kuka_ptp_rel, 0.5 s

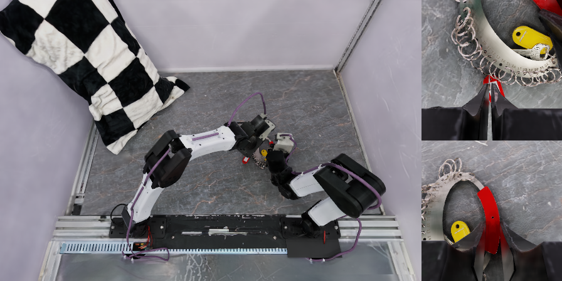R joints 36 87 11 46 39 21, 292 -210 19, 91 -11 -40, -13 -99 -3, 18. L joints -56 125 96 -32 -5 -8, 287 -107 33, 33 -36 -87, -73 -68 0, 1. Camera -167 14 956, 48 3 -88, 1 -100 -3

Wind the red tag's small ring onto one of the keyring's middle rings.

R: PTP_REL {A1 -0.08, A2 0.34, A3 0.10, A4 0.27, A5 0.22, A6 -0.16}
R: GRIP(0.0)
L: PTP_REL {A1 0.01, A2 0.03, A3 -0.01, A4 0.10, A5 -0.06, A6 -0.01}
L: GRIP(0.1)
